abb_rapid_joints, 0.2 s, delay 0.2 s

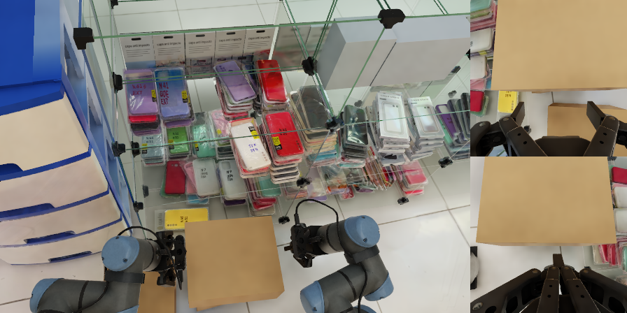R joints -76 -49 -136 -68 108 -72, 286 -315 241, 19 36 -91, 98 -8 18, 1. L joints -104 -69 -128 -59 70 80, 316 21 229, 13 -39 -91, -98 8 -17, 88. Camera 16 5 1319, 49 -18 -86, -20 -98 9
T_ROB_R: MoveAbsJ [-76.4,-49.3,-135.8,-68.4,107.9,-71.8], vmax, fine, tool0;
T_ROB_R: g_MoveTo 0.6;
T_ROB_L: MoveAbsJ [-103.8,-69.5,-128.0,-58.9,69.6,79.6], vmax, fine, tool0;
T_ROB_L: g_MoveTo 87.6;

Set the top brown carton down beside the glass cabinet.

T_ROB_R: MoveAbsJ [-74.5,-50.6,-143.2,-59.1,107.4,-69.8], vmax, fine, tool0;
T_ROB_R: g_MoveTo 0.0;
T_ROB_L: MoveAbsJ [-105.6,-74.1,-133.3,-48.7,70.5,77.9], vmax, fine, tool0;
